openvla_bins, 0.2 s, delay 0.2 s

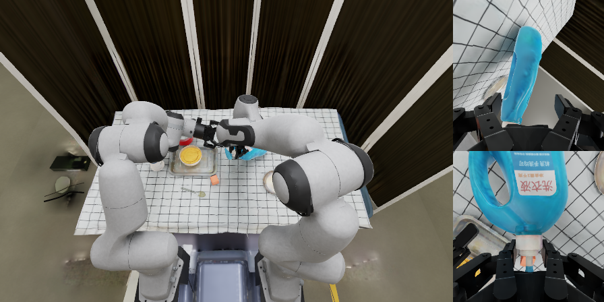R 37 10 1118, -13 61 78, 63 66 -41, 32. L -9 -66 1184, 96 25 16, 29 -89 -36, 70. Camera 1114, 0 -52 -85

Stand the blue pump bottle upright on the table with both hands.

128 128 128 128 128 128 0 128 128 128 128 128 128 210
